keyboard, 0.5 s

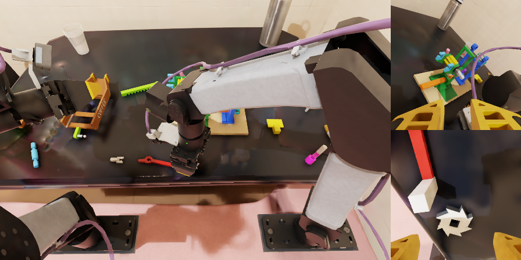R -10 506 262, -2 100 1, 35 0 94, 61. L -214 312 324, 76 19 63, 61 -56 -57, 18. Camera 547, 0 82 57, 100 0 0

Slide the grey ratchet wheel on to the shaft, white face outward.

R> d7 f15 s5 k1 l2 L> f1 x1
